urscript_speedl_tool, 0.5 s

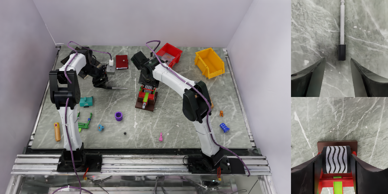R 51 862 608, 14 85 50, 97 0 -25, 53. L -193 906 636, 67 74 3, 1 3 -100, 48. Camera 953, 3 85 52, 100 -3 0

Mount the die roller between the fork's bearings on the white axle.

speedl(in_tool([0.000, 0.000, 0.000, 0.00, 0.00, 0.00]), a=5) # right
rq_move(222) # right
speedl(in_tool([-0.004, 0.000, 0.020, -0.01, -0.01, 0.00]), a=5) # left
rq_move(120) # left
